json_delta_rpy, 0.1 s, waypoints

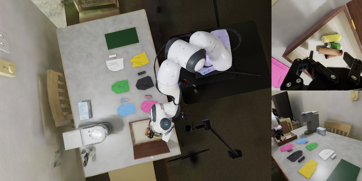R 492 402 46, 19 16 -97, 64 73 24, 84. Camera 574 223 1414, -2 -10 -99, -97 23 0

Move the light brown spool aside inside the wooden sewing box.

{"arm": {"position": {"x": 6.1, "y": 10.8, "z": -20.0}, "rotation": {"roll": 0.5, "pitch": -0.1, "yaw": 0.0}}}
